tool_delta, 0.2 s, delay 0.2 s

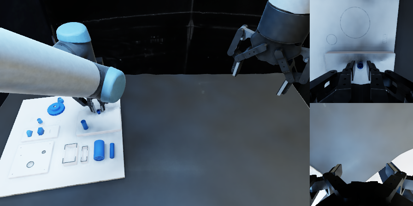R 210 283 325, -1 100 0, 77 1 -63, 85. L -209 545 490, 0 100 1, 99 -1 15, 23. Camera 597, -1 73 68, 100 1 0

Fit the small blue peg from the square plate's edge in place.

R500500500 L498498506500499500477
